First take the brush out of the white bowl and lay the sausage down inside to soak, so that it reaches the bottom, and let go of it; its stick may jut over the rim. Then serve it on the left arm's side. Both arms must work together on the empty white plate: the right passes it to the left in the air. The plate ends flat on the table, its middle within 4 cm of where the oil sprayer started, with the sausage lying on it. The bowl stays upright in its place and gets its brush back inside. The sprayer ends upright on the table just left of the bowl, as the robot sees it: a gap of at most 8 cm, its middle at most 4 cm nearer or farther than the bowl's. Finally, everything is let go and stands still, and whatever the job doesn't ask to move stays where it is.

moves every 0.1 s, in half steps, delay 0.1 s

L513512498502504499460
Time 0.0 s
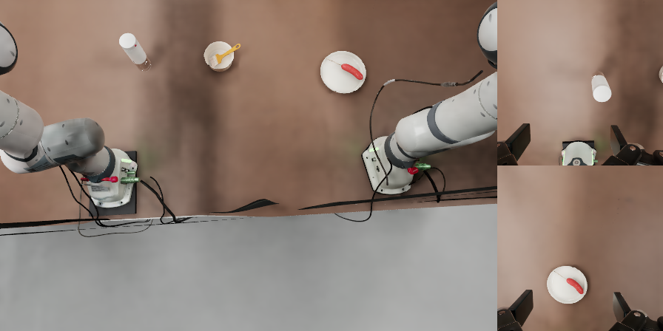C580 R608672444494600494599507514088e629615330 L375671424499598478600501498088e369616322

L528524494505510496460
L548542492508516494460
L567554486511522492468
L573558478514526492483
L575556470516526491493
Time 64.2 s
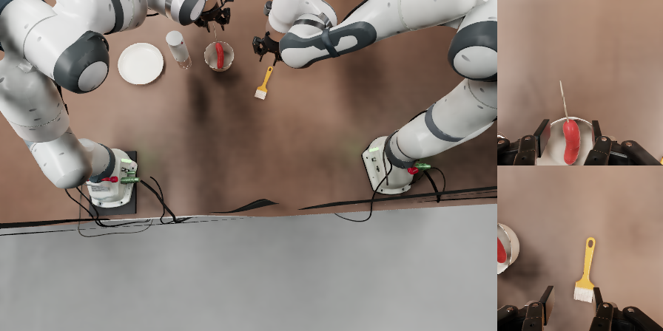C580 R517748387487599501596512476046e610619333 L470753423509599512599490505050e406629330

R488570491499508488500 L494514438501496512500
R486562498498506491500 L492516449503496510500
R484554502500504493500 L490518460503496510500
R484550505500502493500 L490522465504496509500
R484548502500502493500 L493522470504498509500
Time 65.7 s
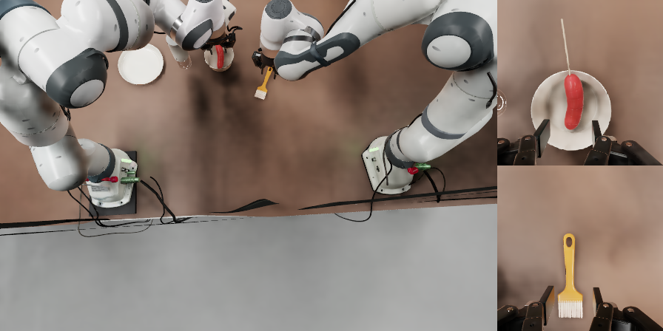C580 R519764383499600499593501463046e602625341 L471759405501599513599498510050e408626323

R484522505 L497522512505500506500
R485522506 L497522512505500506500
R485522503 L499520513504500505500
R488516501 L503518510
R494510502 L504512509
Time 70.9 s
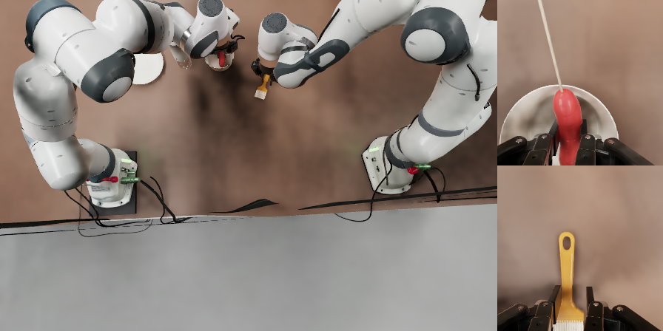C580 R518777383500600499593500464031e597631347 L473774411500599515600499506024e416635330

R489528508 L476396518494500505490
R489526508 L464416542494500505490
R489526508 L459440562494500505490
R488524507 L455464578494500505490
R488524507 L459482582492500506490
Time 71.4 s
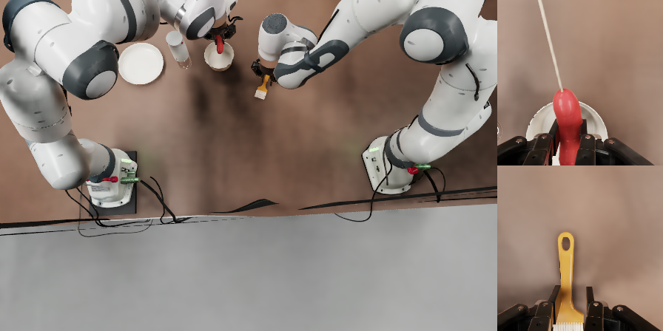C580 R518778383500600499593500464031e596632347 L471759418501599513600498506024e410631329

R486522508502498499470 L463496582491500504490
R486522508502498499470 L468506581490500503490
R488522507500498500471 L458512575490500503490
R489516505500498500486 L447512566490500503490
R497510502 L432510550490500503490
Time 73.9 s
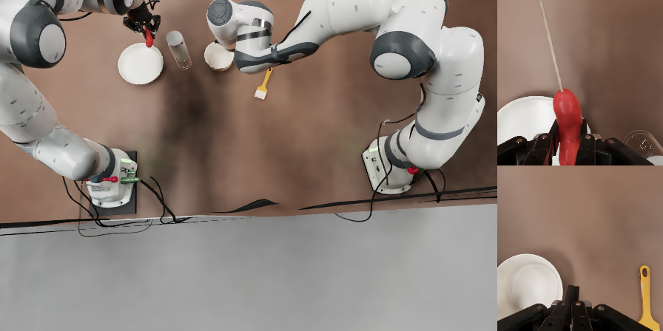C580 R488756403509596527594501466001e582640343 L403761420501600492600500507024e385622333

R437482546516502491500 L442490394496502501490
R453490537511502492500 L453490416
R459496532510502493500 L458496426
R470500530508502494500 L464500437
R473498527508502494500 L466504440500502503490
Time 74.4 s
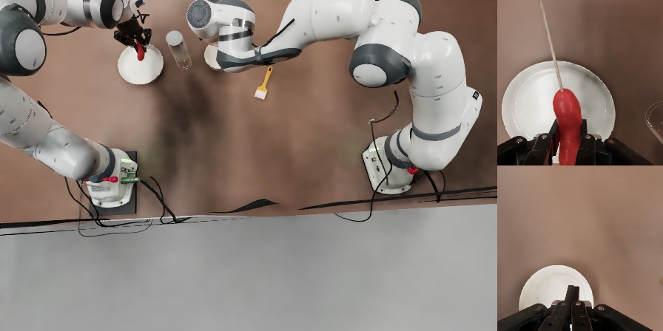C580 R478754410512593536594501466001e574648343 L396762407501599489600499507024e380618327

R478498524508502494500 L470504445
R483496517505502494500 L474500455
R488498514504502495500 L478500464500504500490
R494502512504502495500 L479500468
R497504512504502495500 L481502471
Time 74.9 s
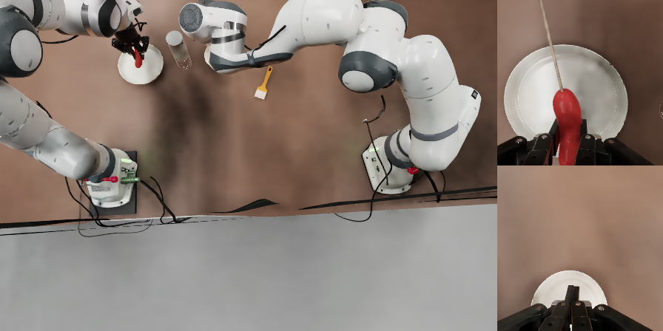C580 R474755413513591540594501466001e570654343 L393765402501599487600500507024e379618325

R498506511504502495500 L483504470500502500490
R497506510504502495500 L486508471
R497504510504502495500 L488506474
R500500507 L491504477
R502496506 L490502480
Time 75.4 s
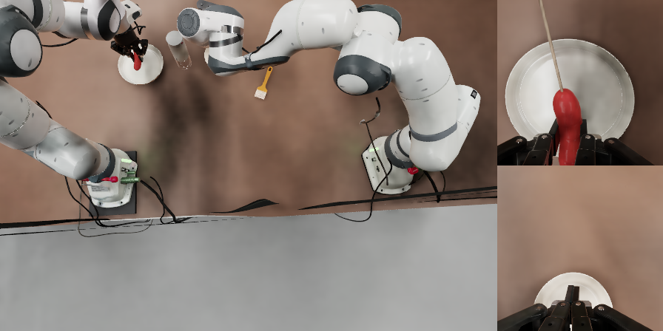C580 R473757414514590542594501466001e568657343 L392766401501599487600500506024e378618326

R504492505 L491500482
R505490506 L491500482
R506490505 L491498482
R504492505 L493498483
L495494489
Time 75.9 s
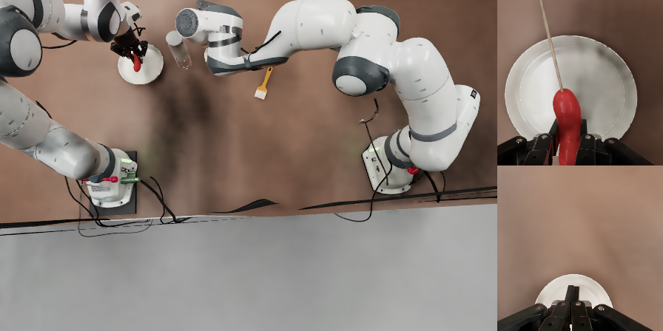C580 R473757414516589543594500465001e568658343 L391767399501599487600500506024e378617325

L497492492
L499490496
R500504497 L500490497
L500494500
hold
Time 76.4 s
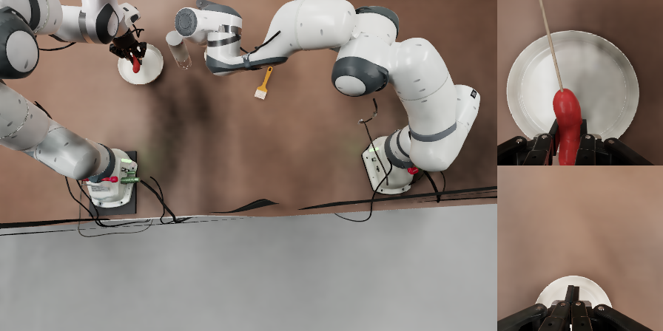C580 R473757415517589543594500465001e568658343 L391767398501599488600499506024e377617324

hold
hold
hold
hold
R515502489497500502530 L499512498488498501490
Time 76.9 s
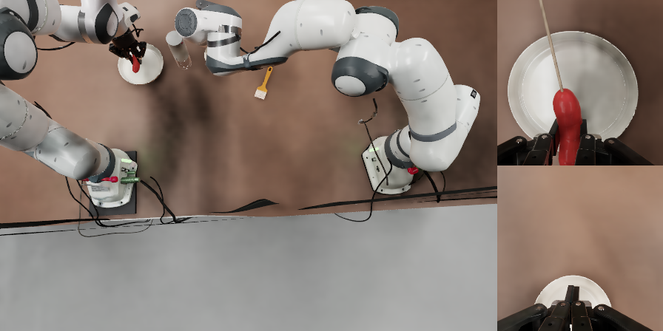C580 R473757415517589543594499465001e568658343 L391766398501599488600499506024e377617324

R529504479492500503530 L499522498481498501490
R552510462486500505529 L498536501478498501490
R574512448482500509517 L501548512480498500490
R590510437475500511500 L503556518484498499490
R602506430474502512500 L506560518489498498490
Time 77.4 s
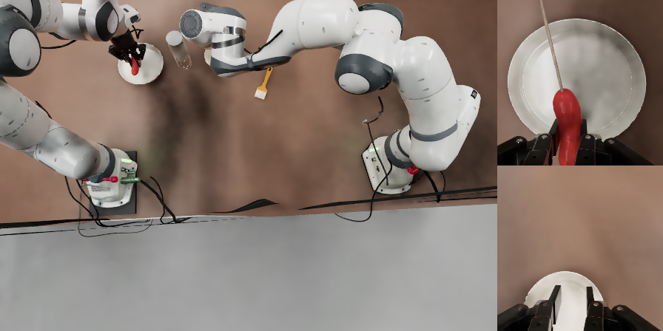C580 R477760412515591540594499466031e570654343 L389768396500598481600501506024e378618326

R608502423474502512500 L510554517492498499490
R610502420474502512500 L515546517493498498490
R608504418473500510500 L516540518
R607504416474500509500 L516536518
R606506417475500511500 L514530519
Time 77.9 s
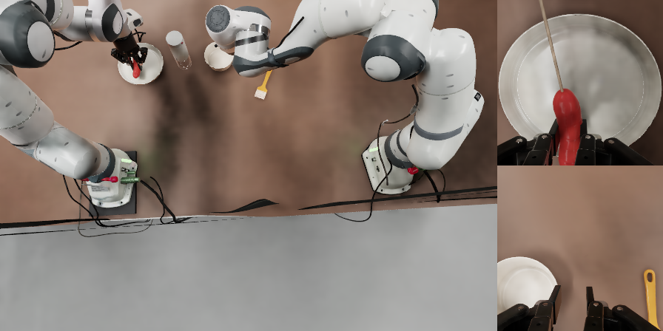C580 R491762403511596527594499466031e581641344 L389774396499597477600502505024e381621332

R604506419475502511500 L514526519
R604510421475502511500 L514524519
R603512424475502511500 L514522519
R597520429475502513500 L516522518
R592528430475502513500 L512522516
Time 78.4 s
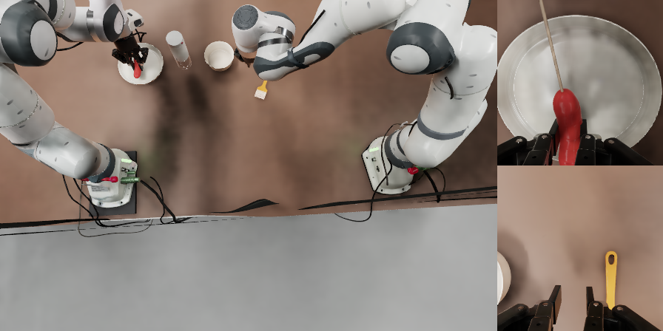C580 R506767392507599513594498467031e590633343 L389775396501597477600501506024e382622333

R575534443478502511500 L505518511500500500518
R558536455480504510500 L502510506500500500518
R538534467488504507500 L501502502500500500518
R524532475492504506500 L500494500502500499511
R513528478495504506500 L500492497
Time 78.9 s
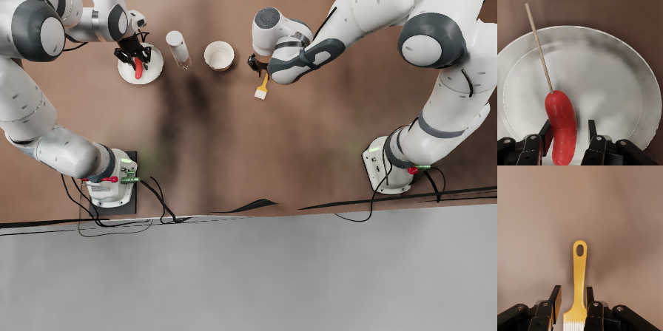C580 R516774386503600502594498467031e595631345 L390779398501597476600501506042e384624337

R507528480496504505500 L499492496
R508524484496504505500 L500476497
R509522486 L501460502
R510518490 L500436507500500500518
R511516492 L499420508500500500518
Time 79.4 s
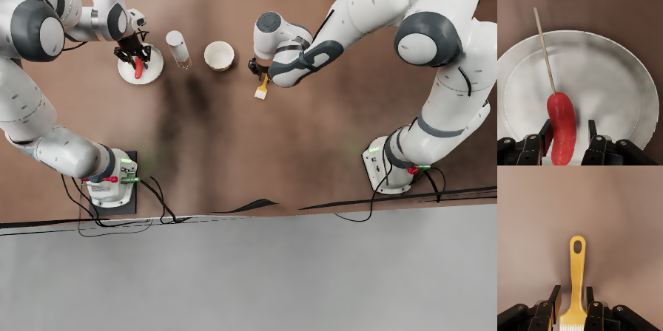C580 R516778385502600501594499467031e594632347 L391777399501597477600500506043e383623336

R511512492 L495426504498500501518
R511510492 L488428501497500502505
R510510493 L485438496
R510508493 L484444495496498505500
R510508493 L484452495498498507500
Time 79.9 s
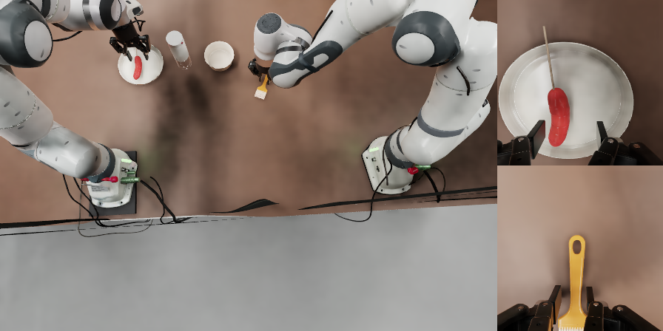C580 R516779385501600500594499467031e593633347 L392767402504597478600497505060e380620331

R510508493 L484460492498498507500
R510508493 L484464492498498507500
R510508493 L484466492496498508500
R510506493 L484464492496496508500
R506504495 L484464492496496508500
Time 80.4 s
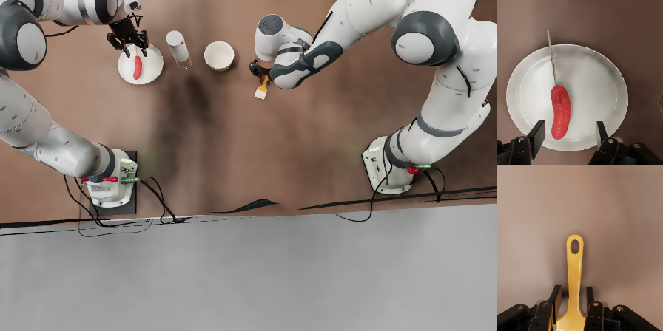C580 R517780384500600500594500467031e593633347 L392763403504597478600497505060e379619329

R503502498 L482464493498498507500
L484468492498498507500
L483474490498498507500
L483478487496498508500
L483482487496498508500
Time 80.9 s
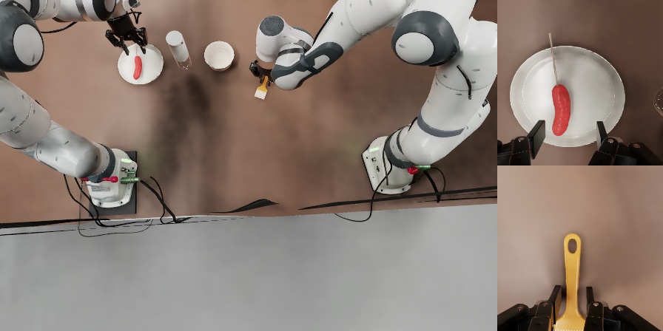C580 R517781384500600500594500466031e593633347 L392760404505597478600496505060e378618328

L483484487497498510500
L485484489499498508500
L488484491499498506500
L494486492
L498492494
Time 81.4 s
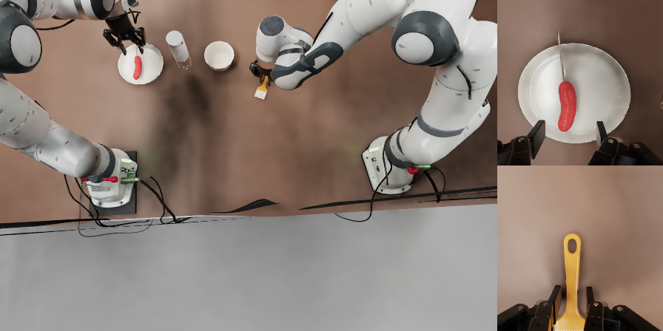C580 R517781384500600500594500465031e593633347 L390759403502597477600500506060e377618327

L501500494
L502504493
L502506493
L501506494
L499504498
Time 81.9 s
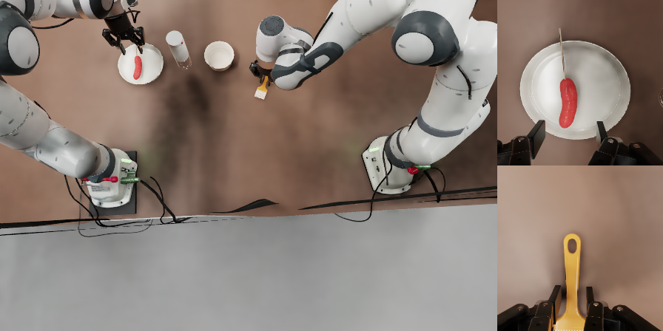C580 R517781384500600500594500465031e593633347 L390758403501597476600500506060e377617326

L498504501
L498502504
L499502506
L501502504
L501502504
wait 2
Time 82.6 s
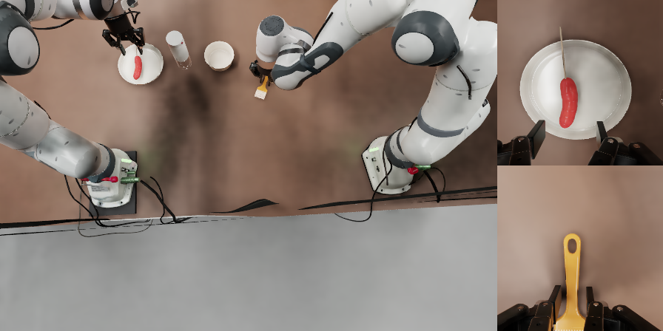C580 R517781384500600500594500465031e593633347 L390758402501597477600500506060e377617326

hold
hold
R504498499
R504496499
R504496499499500498470
R504496499499500498470
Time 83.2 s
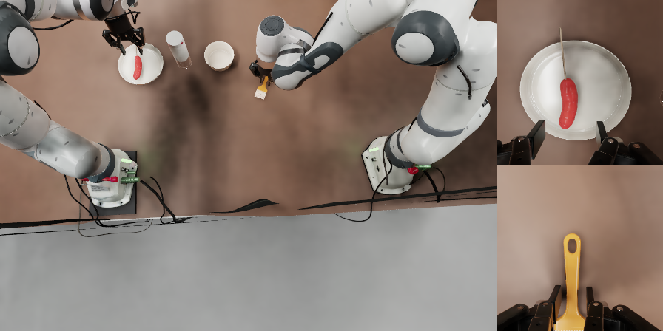C580 R517781384500600500594500465030e593633347 L390758402501597477600500506060e377617326

R503496498499498498471
R502498496499498498486
R500498497499498498487
R500498497499498498487
R500498497499498498487
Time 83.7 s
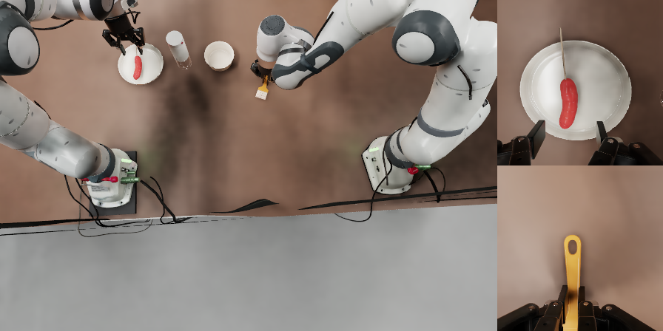C580 R517781384500600500594500465014e594633347 L390758402501597477600500506060e377617326

R500498497
hold
hold
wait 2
R500496500
R498494501
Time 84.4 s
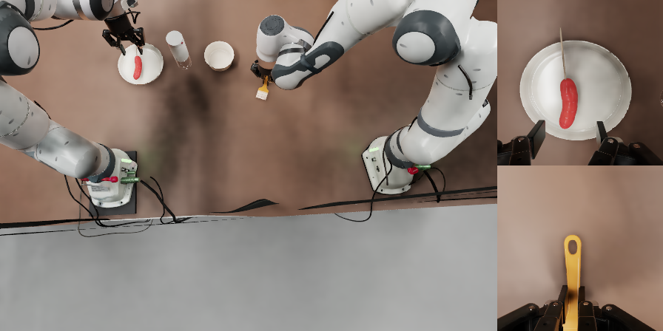C580 R517781383500600500594499466014e594633347 L390758402501597477600500506060e377617326

R498492501
R497472502
R497454502
R483430515507502500490
R471414524514502499490
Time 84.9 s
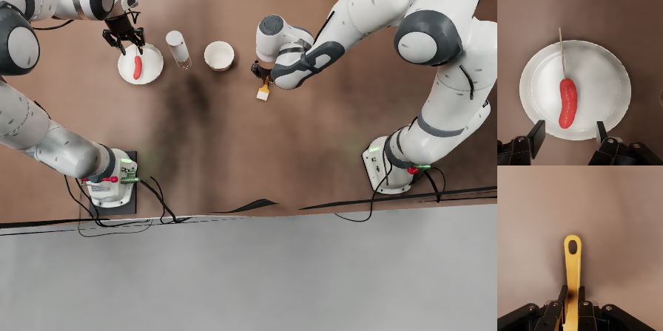C580 R518779383502600499594498466014e594632347 L390758402501597477600500506060e377617326

R450412537518502497490
R435420543522502496490
R422434552524504495490
R417448559525504494490
R411460565525504494490
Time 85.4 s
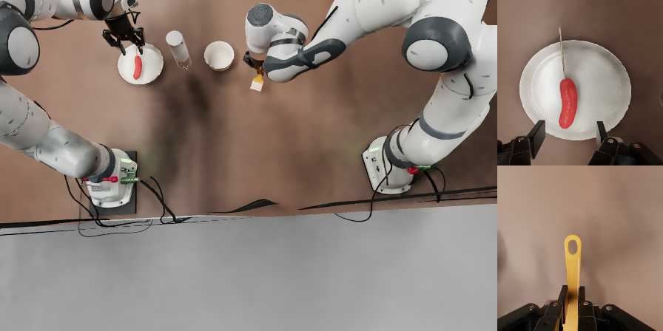C580 R510765388505600508594498467014e595630342 L390758402501597477600500506060e377617326

R406472569524504495490
R402480572524504495490
R400484573524504495490
R397484573524504495490
R396482571525504497490
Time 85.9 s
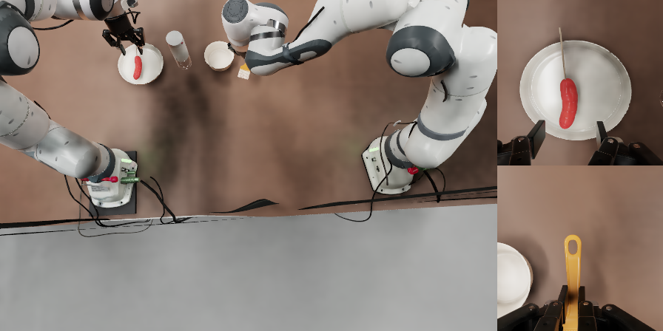C580 R498757397509598519594498467014e588634342 L390758402501597477600500506060e377617326

R394480573526504495490
R399482569526504495490
R415490557522504496490
R423498551520504497490
R431504548522502499490
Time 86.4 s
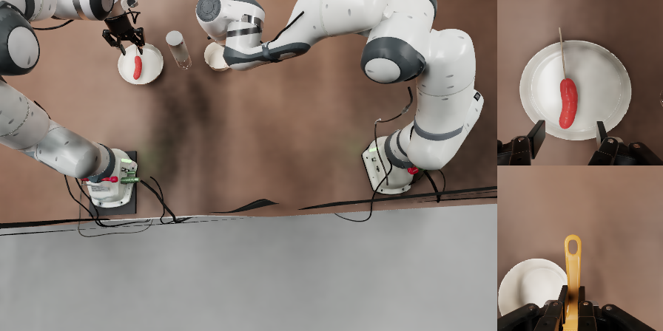C580 R485753406513595528594497467014e578643343 L390758402501597477600500506060e377617326

R436504547522502499490
R441504541522502499490
R448502533519504499490
R454504529517504500490
R461508524517502500490
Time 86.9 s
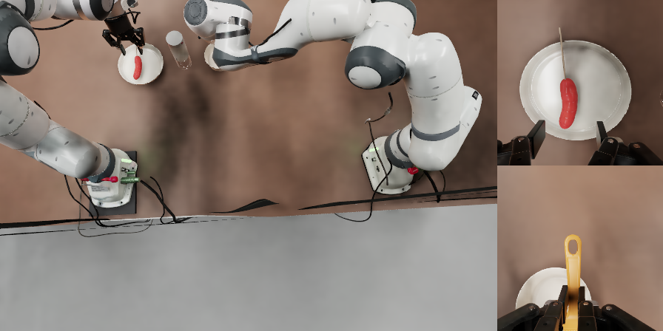C580 R479754411515593534594497467014e573651344 L390758402501597477600500506060e377617326

R463510524517502500490
R467514522517502500490
R465514520517502500490
R467510519516502501490
R469504515514502502490
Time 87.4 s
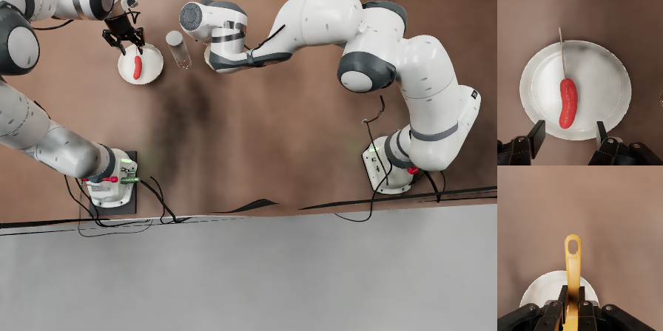C580 R477757412517591537594496466014e570655343 L390758402501597477600500506060e377617326

R472498516512502503490
R473494515512502503490
R476494515512502503490
R477494512512502503490
R479498508510500503490
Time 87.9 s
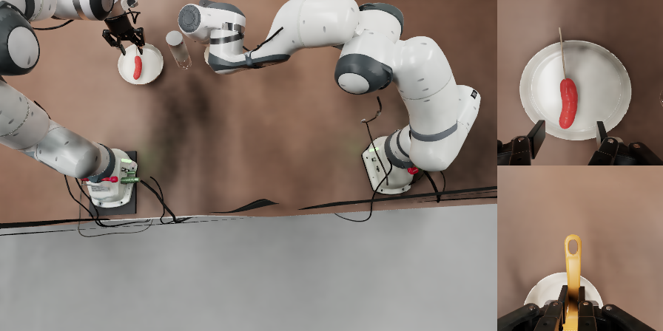C580 R476757413517590539594497466014e569656343 L390758402501597477600500506060e377617326

R484500505507500502490
R489502505
R495502506
R499500506
hold
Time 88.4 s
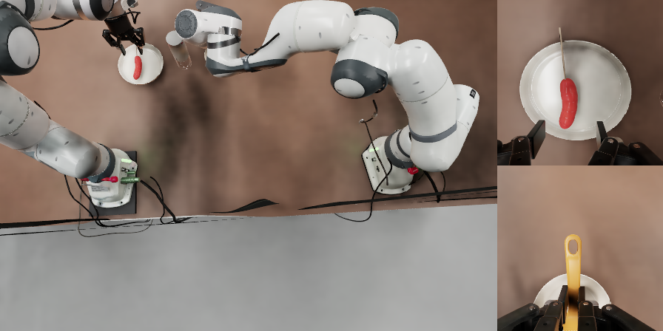C580 R473757414516589543594499465014e567658342 L390758402501597477600500506060e377617326

hold
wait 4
R503500498
R503518498
R502534499
R502548499
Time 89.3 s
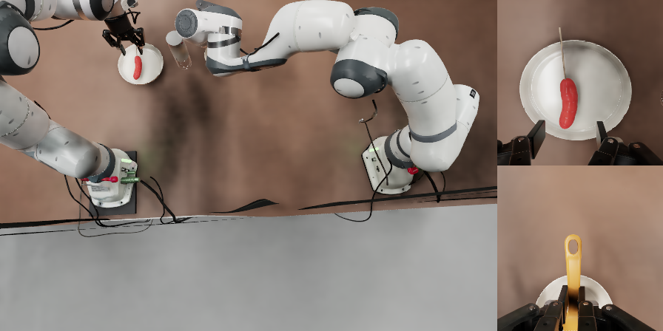C580 R473757414516589543594500465014e567659342 L390758402501597477600500506060e377617326

R502556499
R503554500
R501550502
R501538502
R500528503
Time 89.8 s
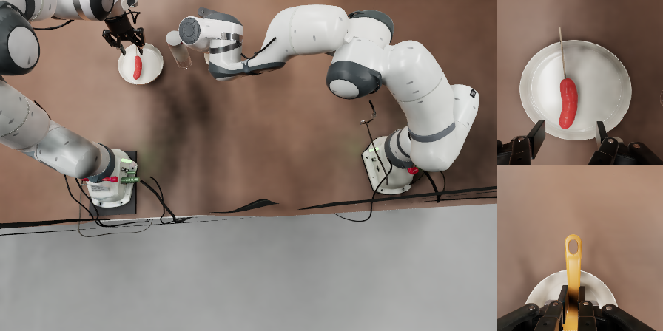C580 R473767414516589542594499466014e566662343 L390758402501597477600500506060e377617326

R500522503
R498518504
R498514504
R498508504
R498506504
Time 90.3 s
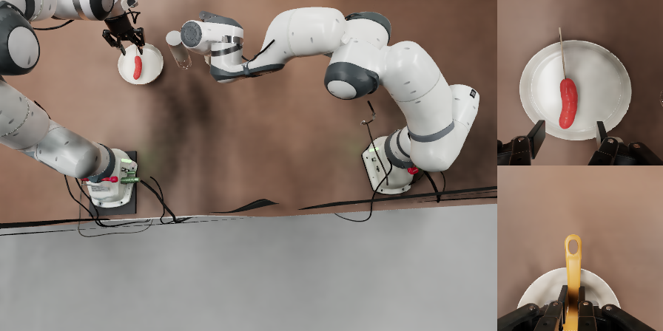C580 R473770414516590542594499466014e565664343 L390758402501597477600500506060e377617326

R498504504
R498502504
R498502504
R497502502502500499519
R497502502502500499519
R496502501502500499519
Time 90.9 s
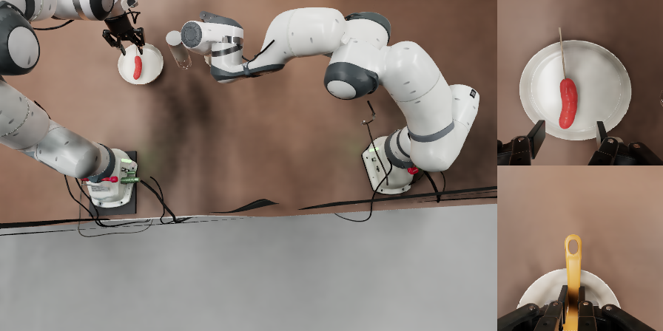C580 R474771414516589542594500466018e565664344 L390758402501597477600500506060e377617326

R497500500502500499511
hold
hold
hold
hold
